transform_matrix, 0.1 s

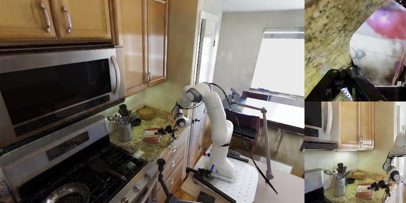R 584 -8 87, 71 58 -41, -16 69 70, 58. Camera -195 1074 985, 56 -73 -38, -79 -61 0
matrix: -0.688 -0.159 0.708 0.584 0.433 0.693 0.576 -0.008 -0.583 0.703 -0.407 0.087; gripper: 0.058

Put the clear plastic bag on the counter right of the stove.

matrix: -0.688 -0.181 0.703 0.577 0.412 0.700 0.584 0.013 -0.598 0.691 -0.406 0.062; gripper: 0.020
